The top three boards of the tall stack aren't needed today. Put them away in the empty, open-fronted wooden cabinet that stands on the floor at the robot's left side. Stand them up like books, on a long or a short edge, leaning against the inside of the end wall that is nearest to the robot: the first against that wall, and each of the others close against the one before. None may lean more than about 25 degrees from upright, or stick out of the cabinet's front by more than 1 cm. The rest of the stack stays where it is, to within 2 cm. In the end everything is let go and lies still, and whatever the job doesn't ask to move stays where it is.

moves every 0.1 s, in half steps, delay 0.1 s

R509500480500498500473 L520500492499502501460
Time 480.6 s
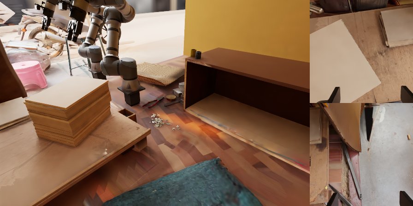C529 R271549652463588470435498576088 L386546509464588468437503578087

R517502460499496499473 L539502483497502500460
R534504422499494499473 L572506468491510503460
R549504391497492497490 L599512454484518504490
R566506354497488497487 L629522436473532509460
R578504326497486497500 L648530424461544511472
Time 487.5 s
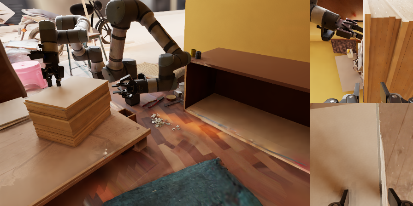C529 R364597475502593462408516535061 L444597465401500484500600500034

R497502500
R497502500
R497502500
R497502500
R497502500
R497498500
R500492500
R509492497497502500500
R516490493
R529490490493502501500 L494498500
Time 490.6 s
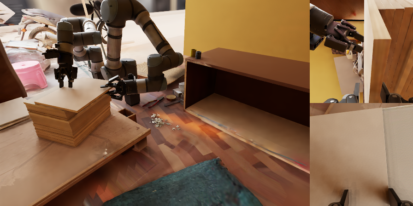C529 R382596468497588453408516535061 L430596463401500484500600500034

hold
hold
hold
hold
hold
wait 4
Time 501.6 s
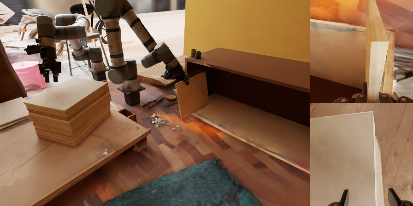C529 R361591476502592461408517535061 L552624535555581518436528571012

hold
L499498501
L497496500
L499494499
L500494500
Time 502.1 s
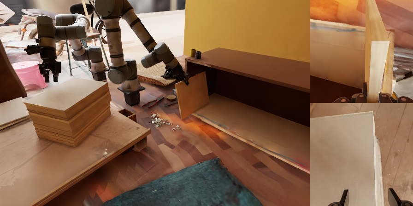C529 R361591476502592461408517535061 L551624535555582518435528571012

L501494499
L501494499
L501494499
L501496499
L501496499
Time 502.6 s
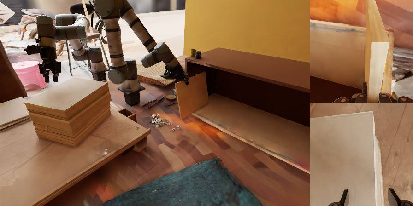C529 R361591476502592461408517535061 L551624535554582518435527571012

hold
hold
hold
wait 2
R500506497 L500500500500500500514
R502510496 L500500500500500500512
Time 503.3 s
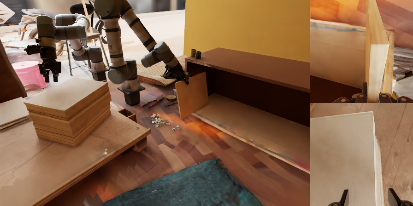C529 R361591476502592461408517535061 L552623535555582518435528571012

R503518492 L500500500500500500512
R506524489 L500500500500500500512
R508528485501502501500 L492500494501500499507
R508528485 L485500490
R506526486 L472500479
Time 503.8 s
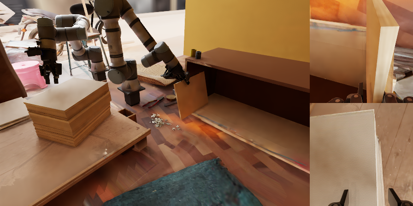C529 R362593475502592461408517535061 L551623535555582518436528571024

R506526489 L460500472
R504524493 L443500460503498500500
R503522494 L432500451
R502518496501500499500 L421504439509496495500
R499518499 L413510428512494489500
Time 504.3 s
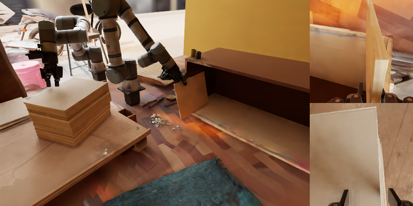C529 R362596474501592461408516536061 L544623529555581519435528571024

R500514500 L422538422518492484500
R500510500 L433566420522490477500
R497506500 L461598432522492477500
R497506500 L485620443521492478500
R497504500 L503630456516494482500
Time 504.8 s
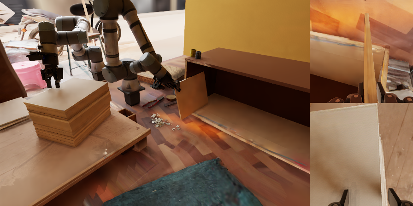C529 R363598474502592462408517536061 L535631518562573529435527571024

L514634465513496485500
L519628474510496488500
L521620478509498492500
L519608482507498493500
L519598485506498495500
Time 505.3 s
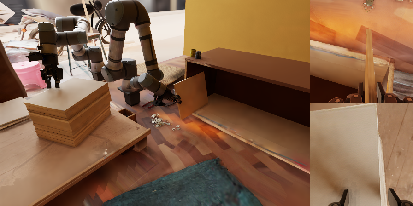C529 R362598474502592462408517536061 L537650513566567535435527571024

L516584488504498496500
L513574491
L510558493
L509548495
L506534497
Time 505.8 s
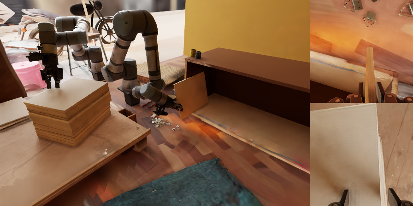C529 R362598474502592462408517536061 L540661511567565536435528571024

L503522497
L501514499
L500508500
L499504501
L499504501
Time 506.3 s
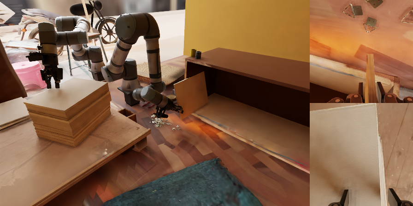C529 R362598474502592462408517536061 L540663511567565536435528571024

hold
hold
hold
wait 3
R504500499 L500498500501500499476
R509500497 L500498500501500499476
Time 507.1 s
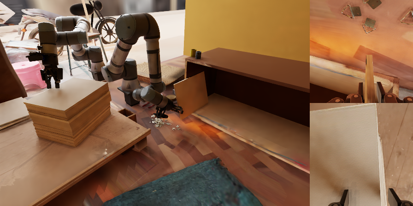C529 R362598474502592462408517536061 L540664511567565537435527571024

R516500493499500501500 L500498500501500499476
R523500489
R532500487496502501500 L507496507500500500488
R537502484494502503500 L514492515501500501488
R542502483493502501500 L526490528501500501488
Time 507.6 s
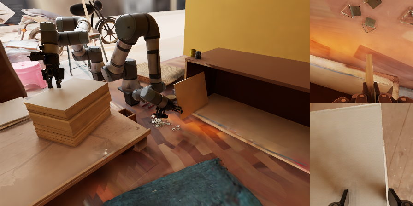C529 R365598473501592461408516536061 L540663511567564537435527571012

R546502482491502503500 L537490539
R549502482491500503500 L554490551
R550502480491500503500 L566492562
R550502480493500504500 L573498569
R550502480493502504500 L577500573
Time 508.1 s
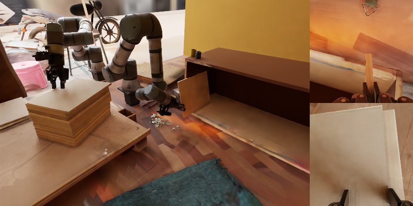C529 R372598470500590457408517536061 L548662518567564537435526571012

R549502479493502504500 L574504573
R547502480491502503500 L573504572
R542502483493502501500 L564504566
R537502484493502501500 L557504561
R526502490 L549502553
